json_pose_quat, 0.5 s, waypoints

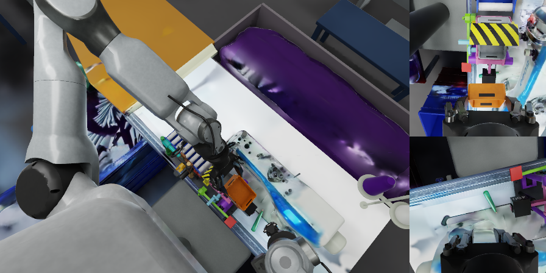R 305 -183 186, 26 2 -96, 16 98 6, 39. L 302 11 260, 1 -49 -87, 100 7 -3, 68. Camera 137 -34 1086, 24 25 -94, 73 -69 0
{"right": {"position": [0.305, -0.183, 0.186], "rotation": [0.132, 0.086, 0.987, 0.021], "gripper": 0.039}, "left": {"position": [0.302, 0.011, 0.260], "rotation": [0.176, 0.656, 0.711, -0.182], "gripper": 0.068}}

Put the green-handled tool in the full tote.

{"right": {"position": [0.293, -0.149, 0.044], "rotation": [0.224, -0.141, 0.964, 0.034], "gripper": 0.040}, "left": {"position": [0.302, 0.011, 0.261], "gripper": 0.027}}
